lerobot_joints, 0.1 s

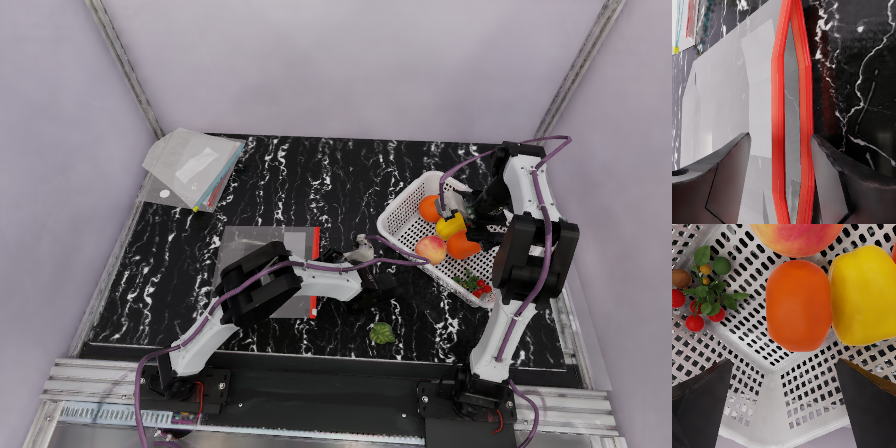R joints -9 115 101 -82 -14 -109, 367 -349 126, -6 25 -97, 98 18 -2, 84. L joints -64 133 87 -52 -66 -46, 294 42 34, 80 45 -40, 2 -68 -73, 49. Camera -188 -42 967, 55 4 -83, 6 -100 0
{"right_j1.pos": -8.7, "right_j2.pos": 114.8, "right_j3.pos": 100.6, "right_j4.pos": -81.8, "right_j5.pos": -14.1, "right_j6.pos": -108.9, "right_grip.pos": 95, "left_j1.pos": -63.9, "left_j2.pos": 132.7, "left_j3.pos": 86.9, "left_j4.pos": -52.2, "left_j5.pos": -66.1, "left_j6.pos": -45.6, "left_grip.pos": 56}

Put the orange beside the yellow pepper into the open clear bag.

{"right_j1.pos": -8.7, "right_j2.pos": 114.8, "right_j3.pos": 100.6, "right_j4.pos": -81.8, "right_j5.pos": -14.1, "right_j6.pos": -108.9, "right_grip.pos": 95, "left_j1.pos": -63.3, "left_j2.pos": 129.9, "left_j3.pos": 85.1, "left_j4.pos": -50.4, "left_j5.pos": -65.2, "left_j6.pos": -44.0, "left_grip.pos": 57}
